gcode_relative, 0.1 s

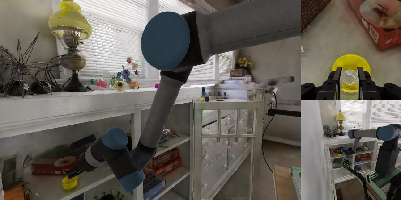R 776 309 71, 76 16 -63, 21 -98 0, 17. Camera 193 554 421, 61 -79 -11, -79 -61 -2

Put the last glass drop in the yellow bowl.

G91 G1 X3.8 Y0.7 Z-2.6 A0.0 B0.0 C0.0 S0.0
